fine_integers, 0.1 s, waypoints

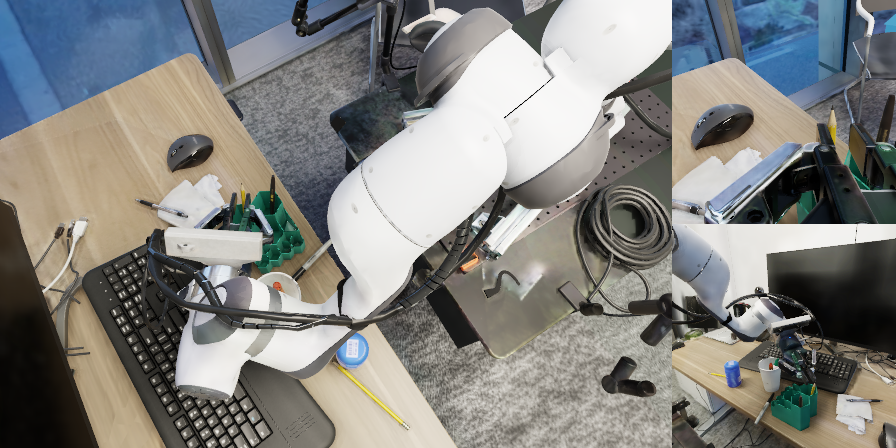R 599 -130 135, -46 -83 -32, -86 50 -7, 21. Camera 607 241 863, -17 -32 -93, -88 48 0
59940,-12989,13471,9395,-17390,7631,2102

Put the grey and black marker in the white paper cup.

59617,-9398,14471,9182,-18711,7125,2047
